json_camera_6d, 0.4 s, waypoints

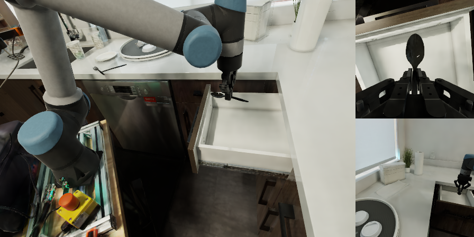R 181 -87 621, 18 72 67, 48 -66 59, 8. Camera 420, -16 -72 -67
{"arm": {"position": [0.181, -0.087, 0.621], "rotation": [-0.861, -0.214, 0.460, 0.476, -0.656, 0.586], "gripper": 0.008}}

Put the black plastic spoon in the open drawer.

{"arm": {"position": [0.219, 0.051, 0.652], "rotation": [-0.933, -0.107, 0.344, 0.320, -0.681, 0.659], "gripper": 0.000}}
